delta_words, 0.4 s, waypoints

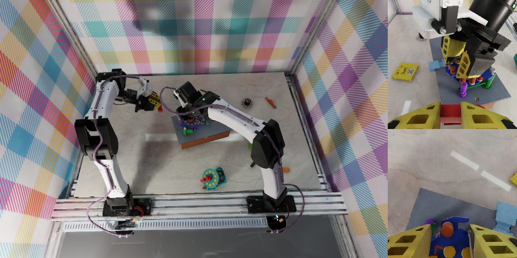R -45 790 536, -32 84 45, 82 1 57, 33. L -154 722 540, 91 41 4, 4 0 -100, 16. Camera 959, -1 87 49, 100 1 0

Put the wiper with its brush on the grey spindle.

R left 4 up 4 away 3 tipaway 2 cw 1 tipleft 1 open 1 L right 0 tipaway 0 close 16
